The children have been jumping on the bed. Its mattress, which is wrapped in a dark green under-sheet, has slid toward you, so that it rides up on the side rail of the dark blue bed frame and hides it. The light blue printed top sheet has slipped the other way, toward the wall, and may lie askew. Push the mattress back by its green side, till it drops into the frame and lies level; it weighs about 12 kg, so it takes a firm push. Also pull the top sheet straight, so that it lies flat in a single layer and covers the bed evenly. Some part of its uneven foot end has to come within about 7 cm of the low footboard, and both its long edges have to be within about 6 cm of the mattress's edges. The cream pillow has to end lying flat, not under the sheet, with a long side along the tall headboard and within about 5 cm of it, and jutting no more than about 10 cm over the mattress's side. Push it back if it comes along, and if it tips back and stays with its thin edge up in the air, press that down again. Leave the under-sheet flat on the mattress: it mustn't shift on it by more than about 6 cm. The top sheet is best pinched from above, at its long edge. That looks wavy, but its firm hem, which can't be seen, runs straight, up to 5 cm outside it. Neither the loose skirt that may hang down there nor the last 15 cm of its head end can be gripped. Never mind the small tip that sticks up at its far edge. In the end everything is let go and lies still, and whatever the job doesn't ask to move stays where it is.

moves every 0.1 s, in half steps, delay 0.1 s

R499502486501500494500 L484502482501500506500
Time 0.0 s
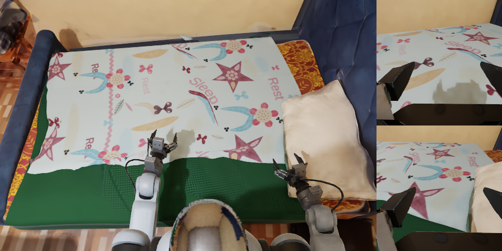C563 R582777350477529593597503523099e592740191 L450776386519524595598501481099e427772224

R495506472503498488500 L468506463501502512500
R491510451502496478487 L445510437502502520489e423456434
R491512437503496470487 L432510423502504524489e411440417
R488512427505496467480 L424512411503504528483
R486514423505496467487 L422512406503504530489
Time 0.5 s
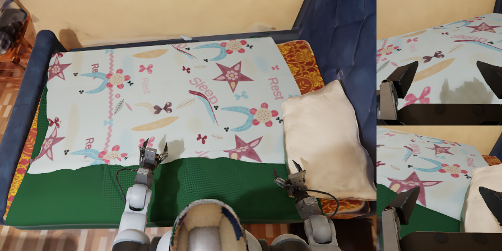C563 R580779338480530593595480526084e588732181 L435778370516525595596519479086e414761209

R486516421505496467482 L424516405501504530486
R486516421505494467488 L424514407501504528490
R486518421505494467482 L422514406501504528485
R486516421505496467488 L418516404501504530490
R484518421503496470482 L418518404501504530486
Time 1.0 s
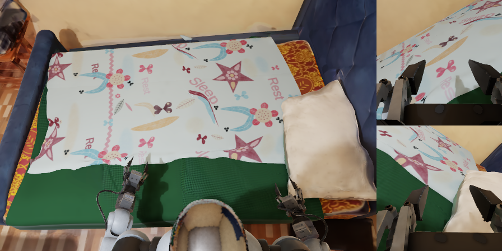C563 R578782320485530594583452528061e579720170 L417780349513526596588542477067e406742189

R484518423503496470488 L416522404501502530490
R486516423505496467483 L416522404501502528486
R488520421503496468488e484436478 L416522406501502528490
R490520421503496468483e502434484 L414520404501502530486
R484522421503494470488 L411522401501502528490
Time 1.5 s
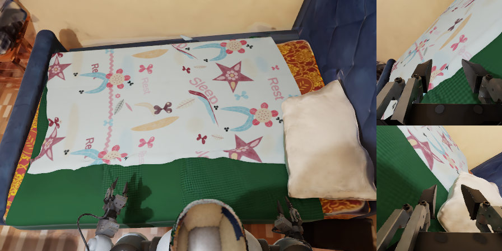C563 R575785301491529595563427528037e567707162 L397783325510526596573564475047e409723175

R486524425503496470483 L412524403499502528486
R490526427503498468488e495464492 L412524405499500528490
R491532433503498468484e522472500 L412520405501500528485
R483540437503494468489 L409520401501502528490e495468492
R488548445503494472485 L407522399501502530486e468456499
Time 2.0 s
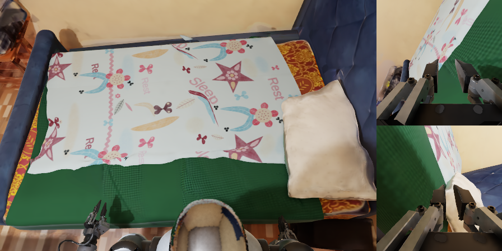C563 R572790284495526596536410526012e566699160 L376786302506525597553581475026e414714170

R493556452503496474491e523520508 L409524399499502530490
R496570462502498478500e542536514 L414536402501500530487
R489584467500496484500 L420548406501502530492e456494519
R492590479501498488500 L431578421499502528489e463534528
R497594490501500488500e519576526 L439598438499502528494
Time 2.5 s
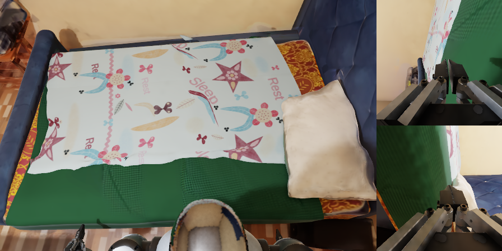C563 R570806274497524597515404524000e568707162 L356794279503523597527594477004e404710173

R498594498501500488500e528578533 L460616464500500524500
R494592503501496488500 L472626481500498520500e462586560
R496590502501496488500 L487626495500500516500e459584571
R500588504501498490500 L494624497498502516500
R499572514499500492500e512562539 L494606503499500514500
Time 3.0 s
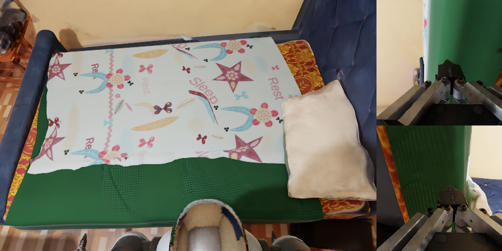C563 R570828274499522598504403522000e570726170 L350822274501522598507597478000e397729185

R499558526499500494500e518550536 L491590511499500512500
R493530533 L493556525499498506500
R496514535 L492530537
R498504524 L495512531e488506517
R500500520 L498504524e487500513
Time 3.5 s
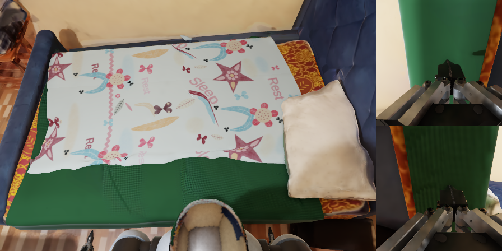C563 R570838281499522597501403522000e572736177 L349837281498521598501598479000e397745198

R499500510e517502508 L503504508
R499500506e517500506 L502500504
R494500503
hold
hold
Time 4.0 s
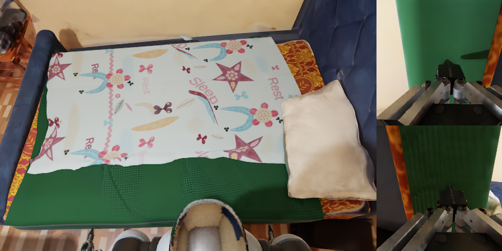C563 R570838282499522597501403522000e574737178 L349838281499522598501598478000e396744199

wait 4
R501496506 L501498508
R499492514 L499494514
R500486518 L500486516
R500482516 L498480516
R501482514 L498476522
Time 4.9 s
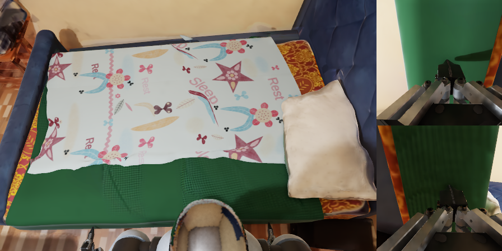C563 R569836285499522597501403522000e575736178 L350837283499523597501597477000e396743198

R504480518e518490500 L499472528
R504476522e520490500 L500466534506502501500
R501472528 L498460540508502501500
R502470534 L497462547508502501500e482486504
R502468540506500499500 L497462551510502501500e481488508
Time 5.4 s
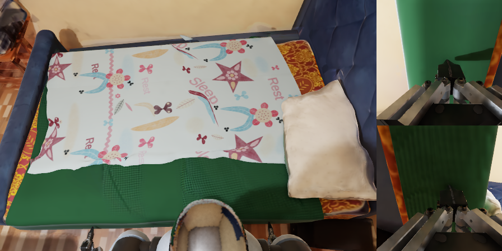C563 R569836286499526597501403526000e577734177 L350836283498527596501596473000e395740195

R503470544508500499500 L498462555512502501500
R503470544510500499500 L500466554512502501500
R504476542508500499500 L499472550510502501500
R505478544508500499500 L499472552508502501500
R503476546508500499500 L500472554508502501500
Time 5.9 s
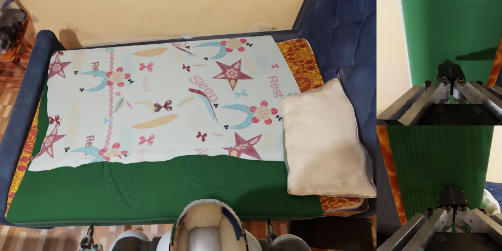C563 R569834289499526597501403526000e578734177 L349835287498526597501597474000e393739195

R505476546508500499500 L500472554510502501500
R504478542508500499500 L499472550510502501500
R505478544508500499500 L499472550510502499500e484500516
R505476544506500499500 L499472550510502499500e482498516
R503476544506500499500 L499472552510502501500
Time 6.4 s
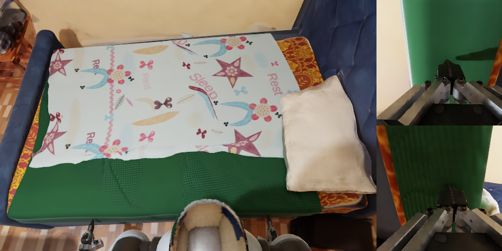C563 R569834294499526597501403526000e578736179 L349835292499526597501597474000e392739197

R505476544508502499500 L499472550508500501500
R505478544508502499500 L501472550508502501500
R505478544508500499500 L501472550510502501500
R505478544506500501500 L499472550510502501500
R505476544506500501500 L499474550508502501500
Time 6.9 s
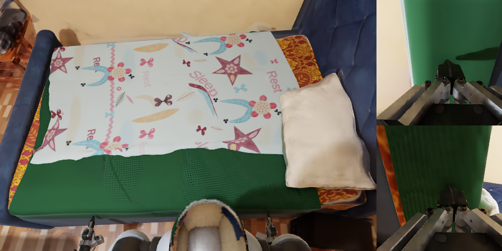C563 R569834299499526597501403526000e579738180 L349834297498526597501597474000e391739198

R503476544508500499500 L499474548508502501500
R503476544508500499500 L499472548508500501500
R505476544508500499500 L499472550508500499500
R504476542506500499500 L499472548510502499500e488502517
R502476542506500499500 L499472548510502501500
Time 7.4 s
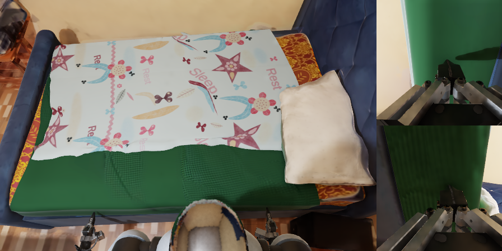C563 R569834302499526597501403526000e579739182 L349834301498526597502597474000e390740199

R503476544508502499500 L499472550508502501500
R505476544508502499500 L499472548508502501500
R505476544508500499500e508514515 L499472548508502501500
R503476544508500499500 L499472548510502501500
R503478544506500499500 L499474548510500501500
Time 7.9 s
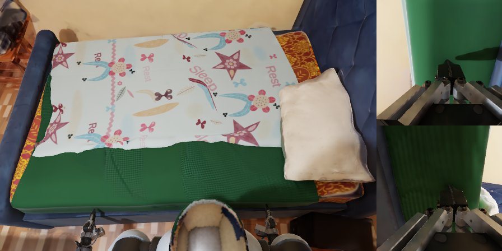C563 R569834307499526597501403526000e579741183 L349834305499526597501597474000e389740201

R502480540506500501500 L499474548508500501500
R504498522 L499494526
R502504518 L500502516
R502502518 L498502518
R500504516 L498504516
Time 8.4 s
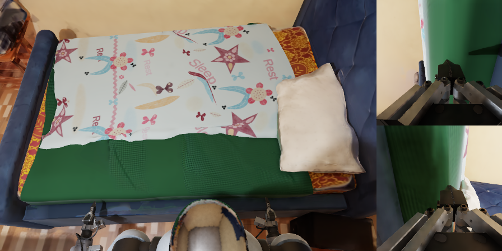C563 R569831315499522597501403522000e580744186 L349831314499522598500598478000e389742204

R500504516 L498504516
R500504516 L500504516
R498504516 L500502520
R498506516 L501498526
R498502520 L501494530
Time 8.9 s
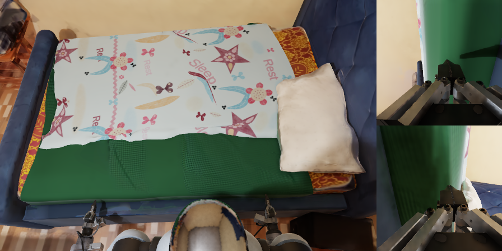C563 R569833318499523597501403523000e580746188 L349833315498524597500597476000e389743205

R498498524 L502490534
R499492528 L502486540
R499490532 L501484544
R498488536 L501482548506502499500
R500500500500500500500 L500500500500500500500
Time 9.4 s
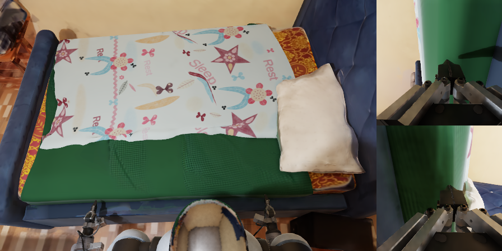C563 R569835318499525597501403525000e580746189 L349835315498525597501597475000e389744206

R500500500 L500500500
R500494496 L502492496
R499496494 L502492496
R502494496 L502494498
R502498496
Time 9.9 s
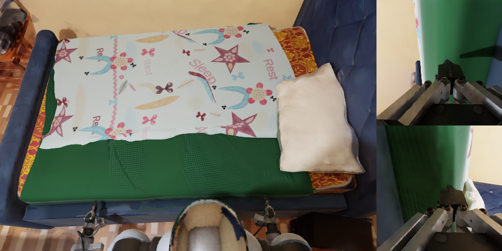C563 R569834317499524597501403524000e580746188 L349835315498525597501597475000e389743205

hold
hold
R502490482498500500514 L499486488496500498514
R502480466496500500505 L500476478492500499506
R503458472478498502510 L502450484478502500510
R501434488462496504506 L506430497464502500506
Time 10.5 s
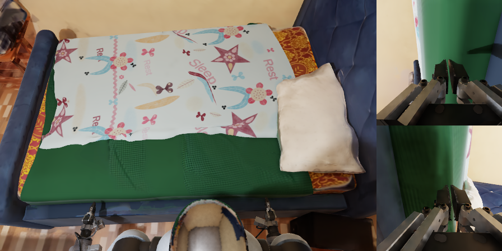C563 R569832313499529596501404529006e582741185 L348832311497531595502595469007e387736201

R497402508460494506518 L512410515460504498517
R492398517461494508514 L522408520460504498513
R487410546463492508520 L523424544460506498519
R483424572462492506514 L523438570460506498513
R483446606470494503517 L518460601468504499516
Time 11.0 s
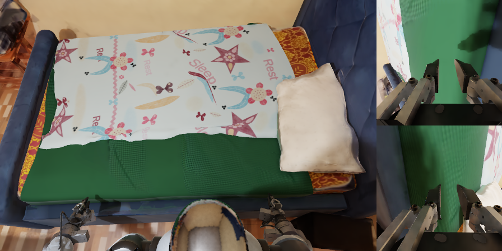C563 R569817315492565575505425566029e599725185 L347815315498565576503576435029e375707197

R479468627478496504511 L518484613474504499510
R479486627478496504514 L510494618474502499514
R482494622478496502509e533580661 L502496616474502501510
R485494624478496502514 L500498613472502503514
R483498624474496505510 L495500611472500503510
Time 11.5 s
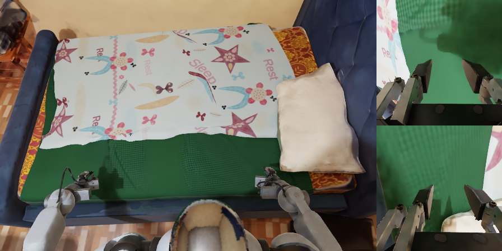C563 R564812343487581557504443582050e609743218 L351812344500583556503556417051e361700227

R487498626474496505514 L494498613472500503514
R485498626474498503510 L485502608470500503510
R485500624474498503514 L481500609472502505513
R485500624474496503510 L480506603472500505509
R488506616472498503514e462466673 L481506605472498505514
